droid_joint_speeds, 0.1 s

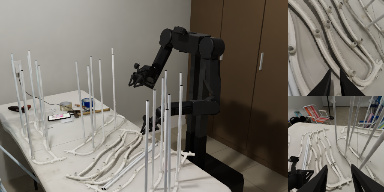R joints -17 18 47 -123 -4 -38 61, 412 -70 326, 88 22 -41, 24 -97 -2, 42. L joints 9 -12 -29 86 39 26 -37, 450 105 75, 66 -26 -71, 1 -93 36, 16. Camera 1376 1486 921, -53 -78 -34, -83 56 0

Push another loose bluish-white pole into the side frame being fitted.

[-0.16, 0.03, 0.00, -0.05, -0.28, 0.16, 0.12, 0.58, -0.01, -0.02, 0.29, 0.02, 0.17, 0.26, -0.12, 0.85]
